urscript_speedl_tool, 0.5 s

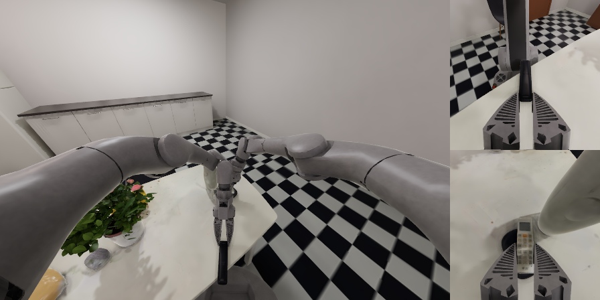R -1 641 534, -34 94 -7, -20 0 98, 45. L -8 658 257, -2 84 -55, -100 0 3, 34. Base. Camera 678, 0 54 84, 100 0 0

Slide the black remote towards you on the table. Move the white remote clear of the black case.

speedl(in_tool([0.006, -0.002, -0.006, 0.00, 0.00, -0.03]), a=5) # right
rq_move(179) # right
speedl(in_tool([0.000, -0.002, 0.000, 0.00, 0.00, 0.00]), a=5) # left
rq_move(202) # left
set_base([0.000, 0.000, 0.000])
